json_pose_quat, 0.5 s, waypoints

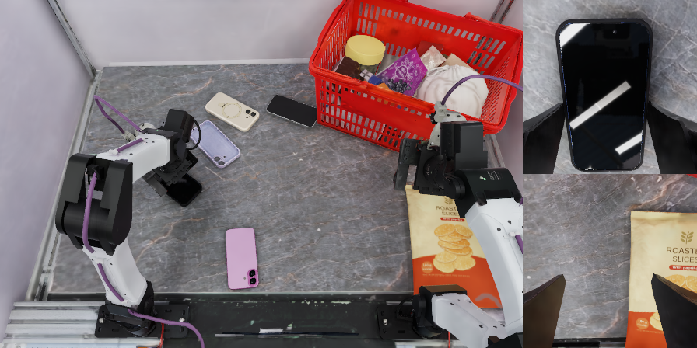R 259 -284 183, 64 3 -77, -7 -99 -9, 83. L 352 281 21, 30 38 -87, 78 -63 -1, 75. Camera -163 13 957, 49 3 -87, 1 -100 -3
{"right": {"position": [0.259, -0.284, 0.183], "rotation": [0.033, -0.939, 0.049, -0.340], "gripper": 0.083}, "left": {"position": [0.352, 0.281, 0.021], "rotation": [0.111, -0.874, -0.417, -0.225], "gripper": 0.075}}

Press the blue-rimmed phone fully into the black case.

{"left": {"position": [0.352, 0.281, 0.054], "rotation": [0.111, -0.875, -0.414, -0.224], "gripper": 0.058}}
